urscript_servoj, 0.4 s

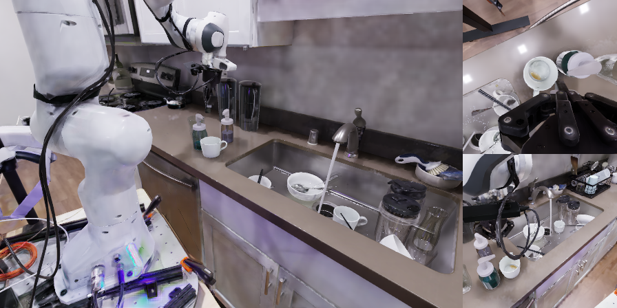R joints 31 2 0 -120 9 119 42, 443 300 202, -14 10 -99, 27 96 6, 0. Camera -22 -492 468, 53 71 -46, 80 -60 -1
servoj([0.5365, 0.0347, -0.0020, -2.1006, 0.1650, 2.0745, 0.7415])
rq_move(255)

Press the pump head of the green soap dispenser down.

servoj([0.6037, 0.0618, 0.0519, -2.0404, 0.0351, 2.0908, 1.0992])
